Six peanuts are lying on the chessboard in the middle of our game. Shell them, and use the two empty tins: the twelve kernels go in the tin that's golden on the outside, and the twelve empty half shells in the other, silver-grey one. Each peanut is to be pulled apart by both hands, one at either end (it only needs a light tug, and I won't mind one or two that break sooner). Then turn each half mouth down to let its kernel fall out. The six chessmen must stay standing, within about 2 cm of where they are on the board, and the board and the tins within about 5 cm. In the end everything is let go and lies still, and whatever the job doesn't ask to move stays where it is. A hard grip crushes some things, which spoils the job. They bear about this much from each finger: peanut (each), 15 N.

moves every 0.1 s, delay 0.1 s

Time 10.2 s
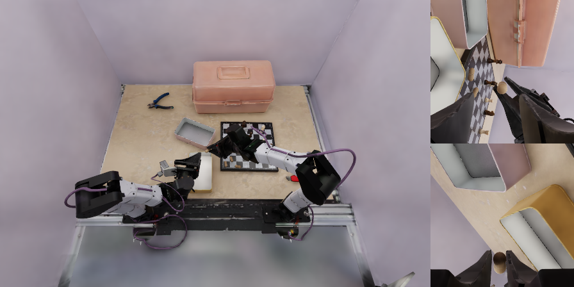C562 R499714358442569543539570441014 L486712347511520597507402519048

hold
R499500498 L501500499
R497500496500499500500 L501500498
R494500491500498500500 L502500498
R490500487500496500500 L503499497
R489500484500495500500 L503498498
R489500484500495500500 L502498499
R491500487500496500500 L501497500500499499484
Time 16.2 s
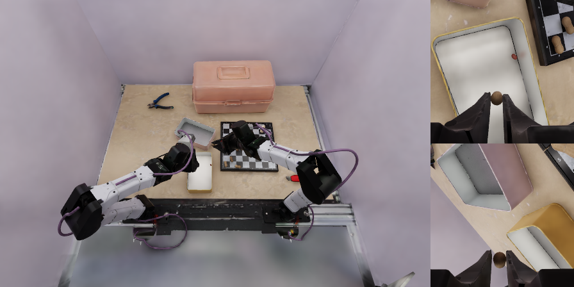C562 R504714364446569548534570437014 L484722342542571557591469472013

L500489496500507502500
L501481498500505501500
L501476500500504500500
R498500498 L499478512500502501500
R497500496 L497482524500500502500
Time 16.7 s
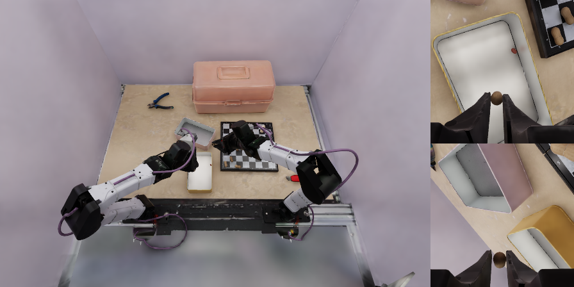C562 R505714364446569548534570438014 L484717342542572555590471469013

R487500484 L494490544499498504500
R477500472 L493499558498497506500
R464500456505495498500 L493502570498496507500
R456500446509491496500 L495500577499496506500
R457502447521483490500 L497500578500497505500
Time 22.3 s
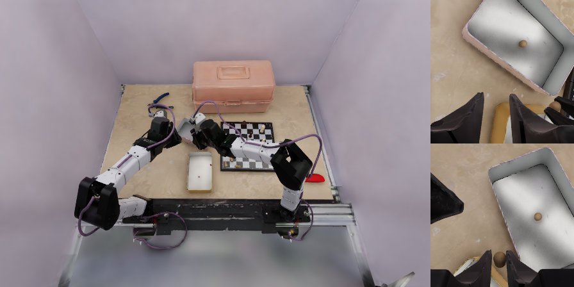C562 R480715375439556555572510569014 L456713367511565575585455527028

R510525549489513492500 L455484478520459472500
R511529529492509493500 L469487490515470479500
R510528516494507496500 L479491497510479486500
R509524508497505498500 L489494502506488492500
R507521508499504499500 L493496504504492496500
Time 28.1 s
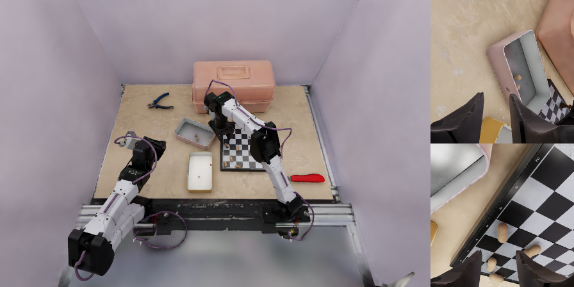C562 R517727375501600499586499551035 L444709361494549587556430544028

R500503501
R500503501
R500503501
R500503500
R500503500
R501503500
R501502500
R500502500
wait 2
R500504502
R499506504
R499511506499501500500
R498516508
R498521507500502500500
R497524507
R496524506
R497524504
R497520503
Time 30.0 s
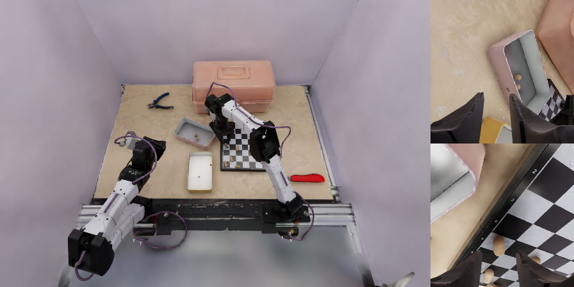C562 R517733376502600498587499550035 L444709361494549587556430544028

R498516501
R499512500
R499509500
R499505501500501501495
R498502502501501501495
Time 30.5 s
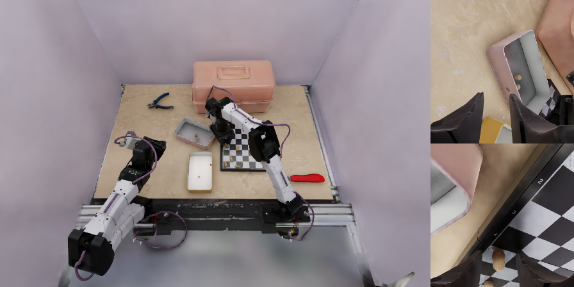C562 R518737376502600498587499550034 L444709361494549587556430544028

R498501502501501501494
R498501502501501501494
R498501501501500501494
R498500501500500500494
R499500500500500500494
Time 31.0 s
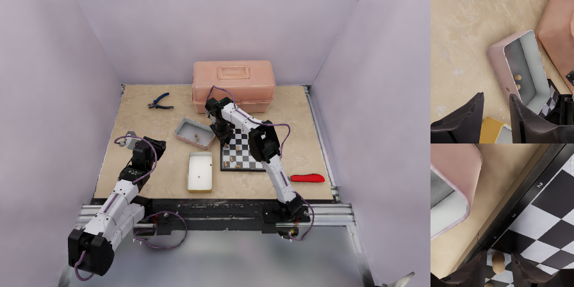C562 R518737376502600498587499550023 L444709361494549587556430544028

R499500500500500500494
R499500500500500500494
R499499500500500500494
R499499500500500500494
R499499500500500500494
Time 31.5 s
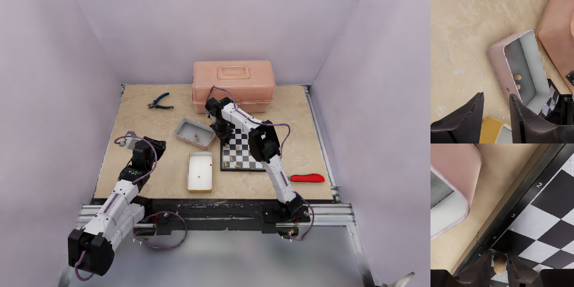C562 R518737376502600498587499550015 L444709361494549587556430544028

R499499500500500500495
R499499500500500500495
R499500500500500500507
R499500501
hold
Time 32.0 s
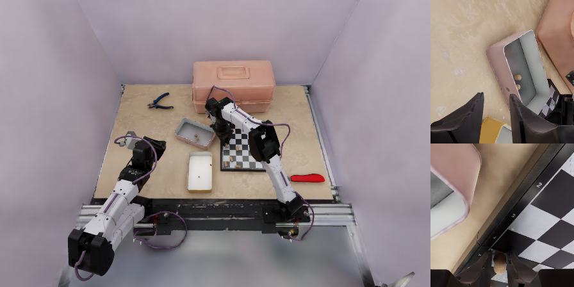C562 R518737376502600498587499549014 L444709361494549587556430544028

hold
hold
hold
hold
R500494500 L509499497502500496500
R500487500 L517499494504500493500
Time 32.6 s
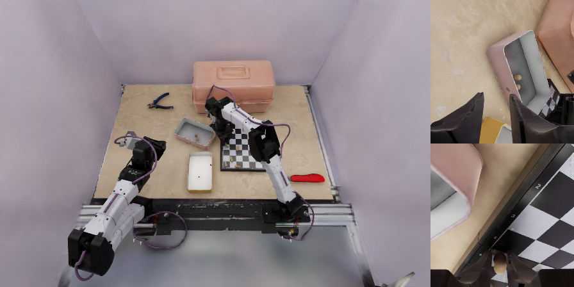C562 R517736377501600499587499549014 L444709361494549587556430544028

R500472499 L537498487507499486500
R502462496 L551498481510498479500
R502455491497505502500 L562502476512495473500
R502452485495510504500 L563503476513491468500
R498459476493522512500 L559503480514487465520
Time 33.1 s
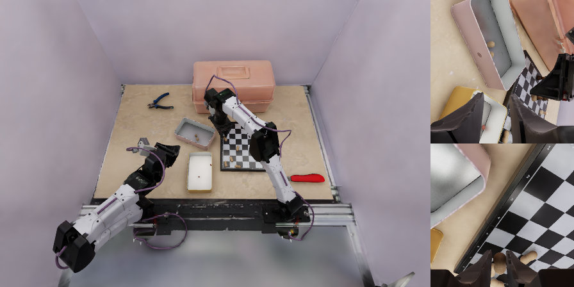C562 R514721378496600502589503545014 L471708350515538591543414529031

R492460473494531519500 L554504484514485464520
R486469470495542527500 L539502491513484467514
R477471476501550535500 L528495495514484468500
R466477482505555540500 L511487501512486473500
R459482489507558543500 L500482503509488478500
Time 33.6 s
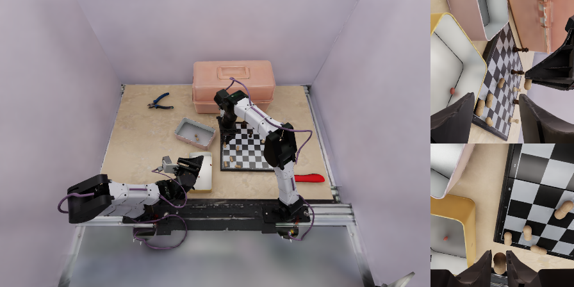C562 R515716363476597499597524501014 L489715345516527595522405523047

R454485497507557544500 L493485502506492485500
R454486501507557544500 L491492500503494491500
R455484503507550541500 L492499498502496495500
R458480504508545538500 L492503497501497498500
R467477510509533530500 L492504497
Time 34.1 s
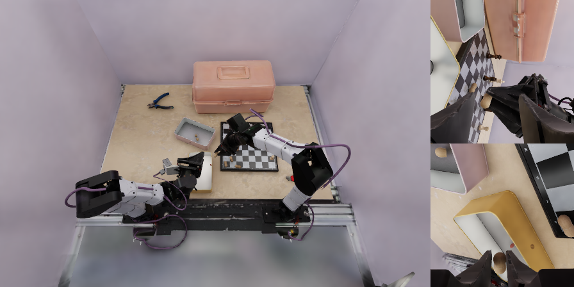C562 R505719354449582526564556447014 L489710347513520597507402519047

R476478514509524522500 L493506497
R482479512508514515500 L495505498
R486483506507507510500 L498502499
R488487497506502506500
R489490492506499504500
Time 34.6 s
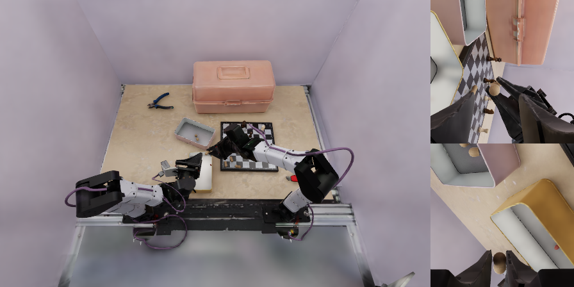C562 R498715355442572538543566439014 L487711346511520597507402519047

R490493490505498503500
R491493489505497503500
R493493492505498503500 L500501500500501500495
R495494494505499503500 L500501500500501500495
R497494496505499503500 L500501500499501500494
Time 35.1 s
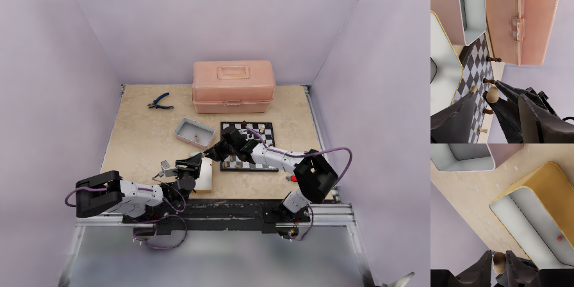C562 R494715351440572535545567441014 L487711346511519597507402519043

R498494498505500502500 L501500500499501500494
R499494499505500502500 L501500500499501500495
R499494499505500502500 L502500500500501500494
R499494500505500502500 L502500500500501500494
R500494500505500502500 L502500500500501500495
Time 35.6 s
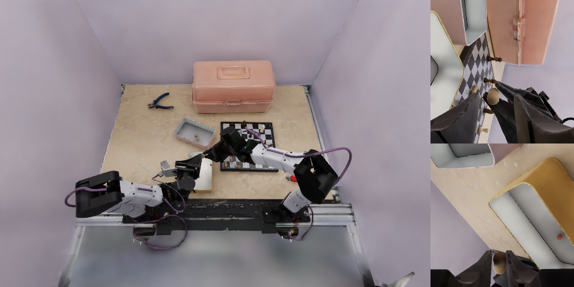C562 R494715351440572535545567441014 L487712346511520597507402519034

R500494500505500502500
R500495500504500502500
R499497501
hold
hold
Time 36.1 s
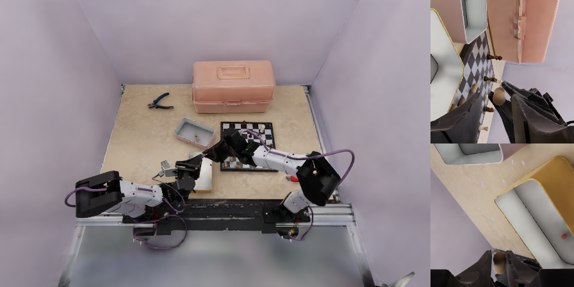C562 R494713351438568539543571444014 L487711346512520597506402519032

R501502500
R501503499
R501503499
R501503499
hold
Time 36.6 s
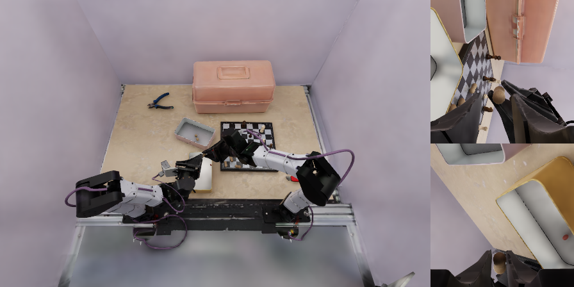C562 R494713351438568539543571444014 L487711346512520597506402519032

hold
L500500500500500501495
L500500500500500501495
L500500500500500500494
L500500500500499500494
L499500500500499500494
L499500500500499500494
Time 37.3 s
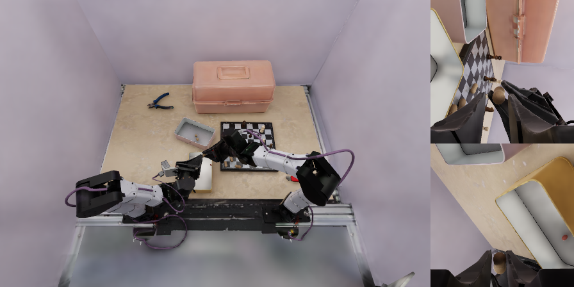C562 R494713351438568539543571444014 L487712346512520597507402519022

L499499501500499500494
L499499501500499500494
L499499501500499500494
L499499500500499500494
L499499500500499500494
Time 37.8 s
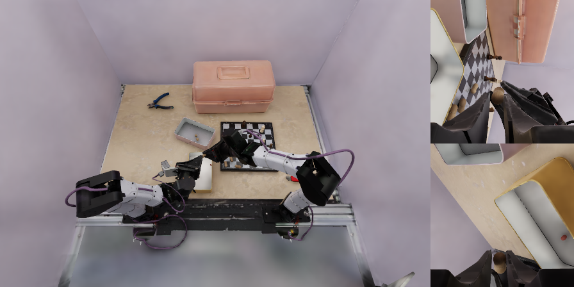C562 R494713351438568539543571444014 L487711346512520597507402519014

hold
hold
L498500501
R501500503500501500500 L498500500500499500507
R503500505500502500500 L497500499
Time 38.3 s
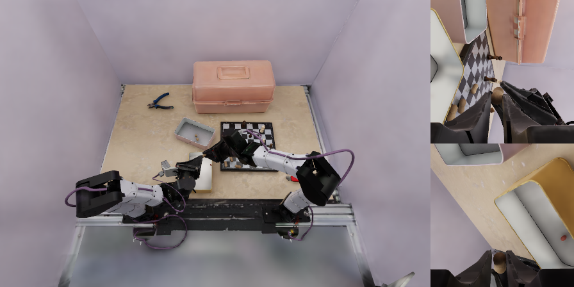C562 R494713351438568539543571444014 L487711346512520597507402519013

R508500510500504500500 L497499498
R511500514500505500500 L495499497
R516500519500507500500 L495499497
R520500524500509499500 L495500497
R520500524500509500500 L497500496500502501500
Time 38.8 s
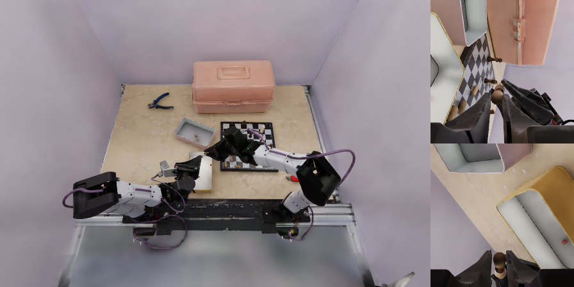C562 R497713355440568542541571442014 L486711346510520598508402519013

R520500522500508500500 L499501496499504502500
R519500521500508500500 L499503494498514512500
R518500520500508500500 L499508493497523523500
R514500515500506500500 L499516490495537539500
R510500512500505500500 L500524486494547552500
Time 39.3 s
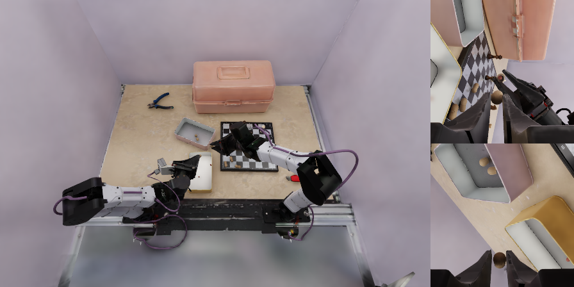C562 R503713363444569547535571439014 L482707346520523595524405518013

R507500508500503500500 L505535480492557563500
R504499505 L510538475491564569500
R503500504 L514538473490565566500
R503500503 L512538471489564562500
R503500503 L510536473491554548500
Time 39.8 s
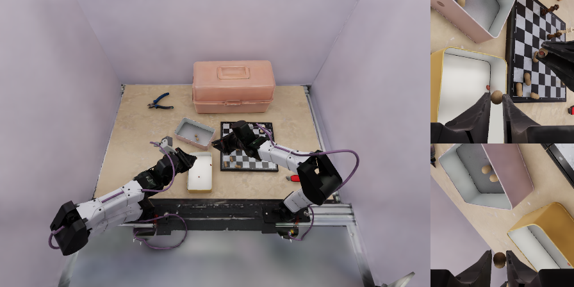C562 R504713363445569548535571438014 L481714345539554574583444497013

R503500503 L506528478493544536500
R503500503 L504517485497530520500
R502500502 L505505492500520509500
R501500501 L508493498501512501500
L509484500501508498500
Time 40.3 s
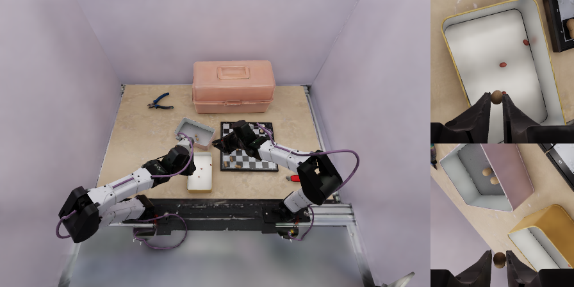C562 R505713364445569548534571438014 L480724339538574555592473472013

L510476503502506497500
L510471504502505496500
R498499499 L508474515502504497500
R497500497 L505478527501502498500
R487500487 L501485548501500499500
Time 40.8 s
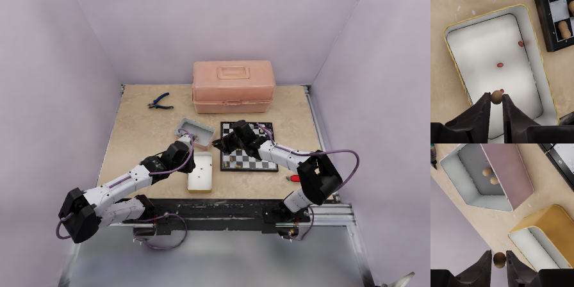C562 R505713364445569548534571438014 L480716342538574556592474472013

R478500477 L499493561500500501500
R465500463505496497500 L498496574500500502500
R457498455510492495500 L500494582502500502500
R456497456523484490500 L503493586504500501500
R458498461533477486500 L502495586505500501500
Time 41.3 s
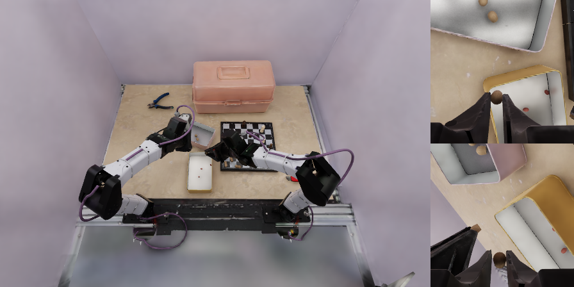C562 R491715347443568547547573450014 L474717372523580555597482485013

R468502473544469480500 L502503577505501500500
R475506482552463476500 L502509569504501500500
R487509495557458473500 L504517548504503499500
R493509501560455472500 L507520533505504498500
R495506505560453472500 L508521520506504497500
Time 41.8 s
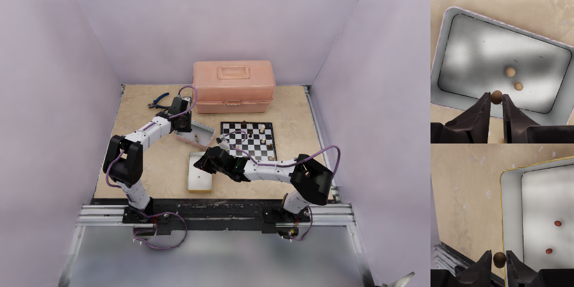C562 R485719340437557552572568513014 L472723390517582555598487489013

R493504504560452473500 L509521516506504496500
R491503501553455476500 L508523511505504496500
R491503499547459480500 L507524509504504496500
R491503498534469486500 L507516508504504496500
R491503497524478492500 L507508509504504496500
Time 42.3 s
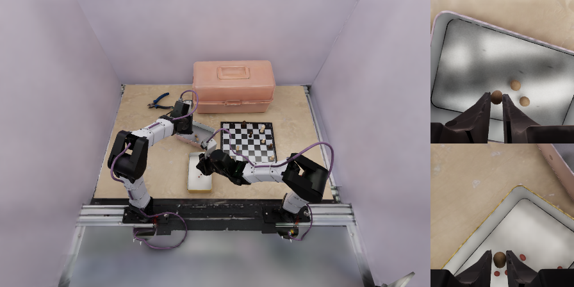C562 R485723341427548549564521574014 L472731391518581556598487488013

R491501497515486497500 L507503510505504496500
R492500497509491499500 L507503509504504496500
R493498497505494501500 L506503508504503496500
R493497496503495502500 L506504506503503496500
R493497496502496502500 L505504505502503497500
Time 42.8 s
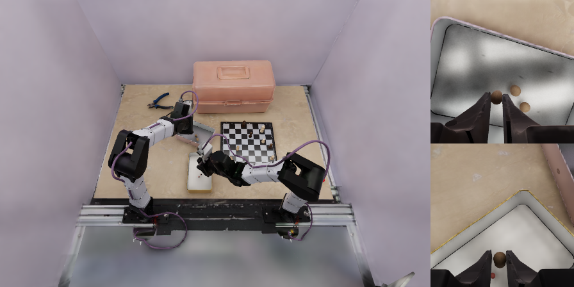C562 R485724342425546547557509582014 L473731393519579558598486487013

R494498496502496502500 L505502504502503497500
R494498496502497502500 L504500503501502498500
R495499496501497501500 L503498501
R496499496
R496499496
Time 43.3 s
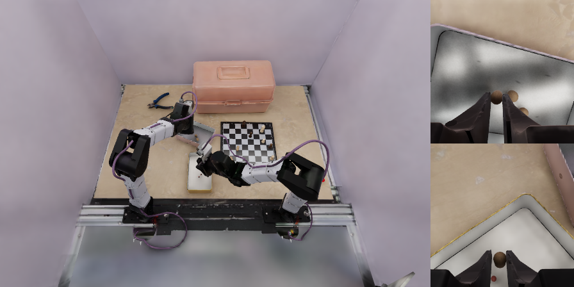C562 R484724341423545546555509583014 L474732394523578558597483484013

R497499497
R498499499
hold
hold
R499498501
hold
R499498501
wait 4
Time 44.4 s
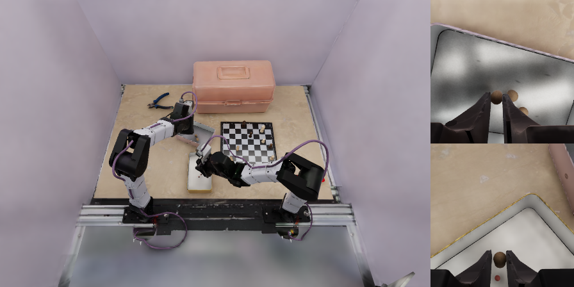C562 R483724341423545545554509584014 L474732394522578558597484484013

hold
hold
L500499502
L501498502
L501498502
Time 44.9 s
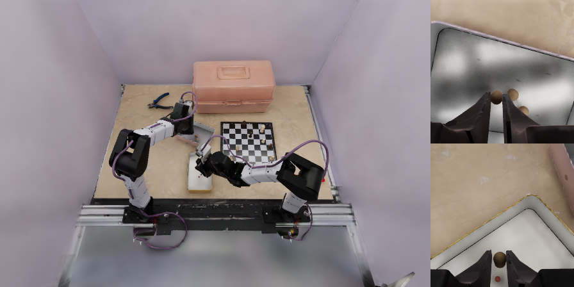C562 R483724341423544545554509584014 L474732393522579558597484485013

L501498502
L501498501
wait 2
L500499501501500500515
L500499501501500500515
L500500501501500500512
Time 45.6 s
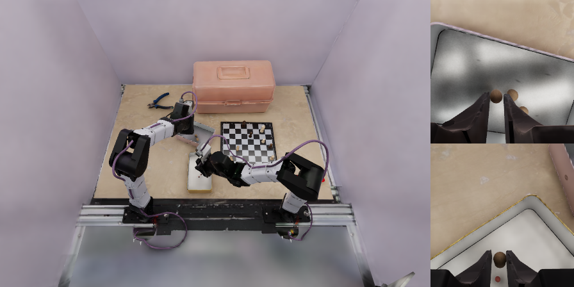C562 R483724341423545545554509584014 L474732394522578558597484484027

hold
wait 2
R500496500 L500493501
R500491500 L500486501
R500483500 L500470500
R501474500 L500455500
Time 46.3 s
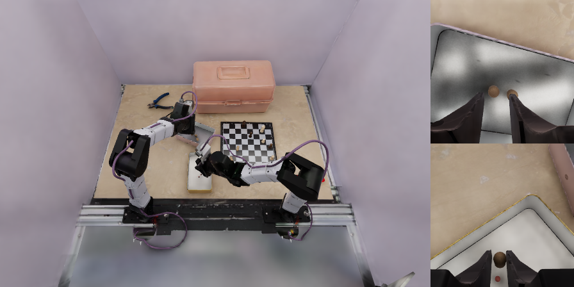C562 R483724341423546545554509584014 L474731394522579558597484485027

R501467500 L499443499
R501464501 L498437497
R502473513500503500500 L493446489500497498500
R505485525497505498500 L489459482499494497500
R507495547495510495500 L476478466501484490500
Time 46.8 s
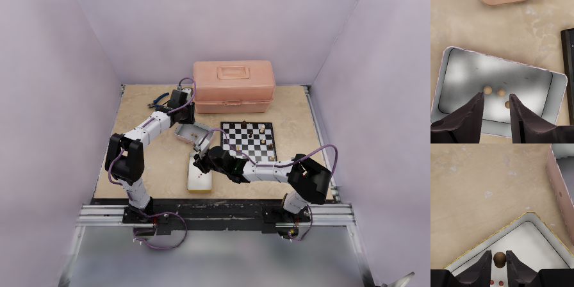C562 R481713342423544545554509584014 L475711396524575562597482484027

R510502565492513492500 L466489456504475484500
R511511579490516490500 L451498445508464476500
R512515580488516488500 L446494447513456470500
R513520576487515488500 L447490453518452467500
R513522571486515489500 L449490457520451465500
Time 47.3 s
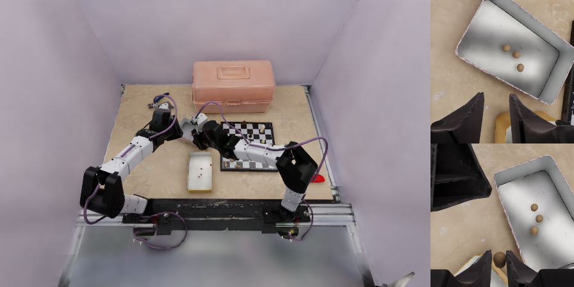C562 R481710374437553556570509570014 L458711372514566574590460518027

R514530557487513490500 L456492465518456469500
R514537546488511491500 L460497471514460472500
R514543524490507492500 L473500484509472480500
R511543511493505495500 L481505492504481487500
R510538503495503497500 L489509498500489493500
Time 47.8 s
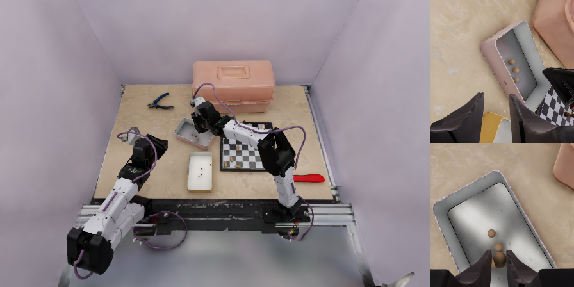C562 R482721391448564557579510561014 L446706361498547588561430538027

R508533502497503499500 L492511499498493497500
R507530502 L494511499498495498500
R508530502 L495511499498496499500
R508523502 L495511499498497500500
R507516502 L495511499498497500500
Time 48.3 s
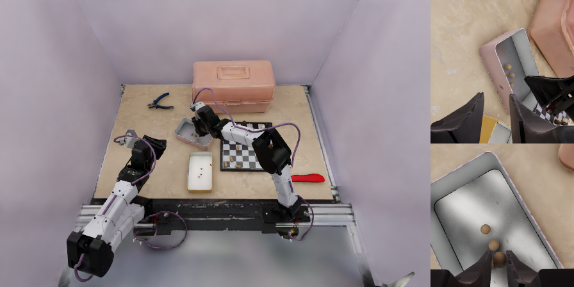C562 R482728391449566555579510561014 L445706361496547588557429540027

R507512503500502500514 L496509499498497500500
R507511503500502500513 L497505500
R508512502499502500510
R508513501
R508512501
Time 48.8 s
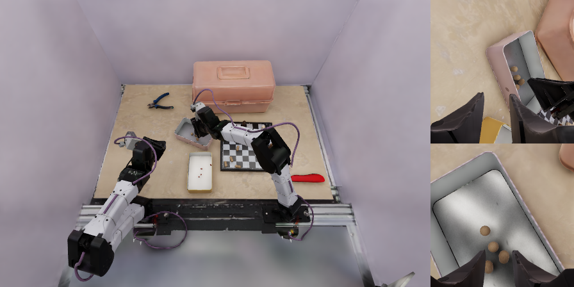C562 R482729391449565556579510560027 L444708361494548587556429543027

R506507502
R503503502
hold
hold
hold
